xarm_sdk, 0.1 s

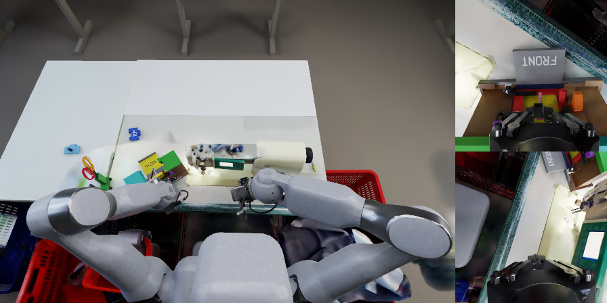R 345 -41 208, 22 26 -94, 91 30 30, 0. L 410 313 98, 42 26 -87, -55 84 -2, 14. Camera 59 -20 1171, 43 3 -90, 2 -100 -2
right.set_servo_cartesian([345.3, -41.4, 207.7, 162.4, -9.7, 111.2])
right.set_gripper_position(0)
left.set_servo_cartesian([410.3, 312.9, 98.1, -178.8, 29.8, -146.1])
left.set_gripper_position(132)

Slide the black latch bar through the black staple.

right.set_servo_cartesian([345.2, -41.4, 207.6, 162.5, -9.7, 111.2])
left.set_servo_cartesian([408.2, 315.8, 97.1, -178.8, 29.7, -146.2])
left.set_gripper_position(0)
